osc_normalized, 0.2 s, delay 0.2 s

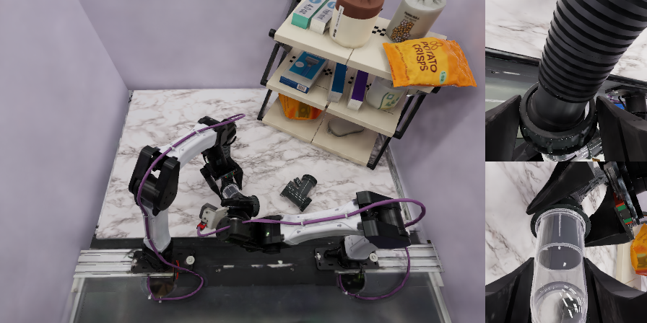R 155 61 142, 77 43 -46, 60 -29 74, 46. L 211 81 101, -34 -19 -92, 48 -88 0, 67. Camera -156 39 940, 50 0 -87, -1 -100 0

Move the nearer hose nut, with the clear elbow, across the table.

[0.001, -0.003, 0.004, 0.179, 0.109, -0.107, 0.18, -0.001, 0.001, 0.002, -0.007, -0.005, -0.008, -0.40]
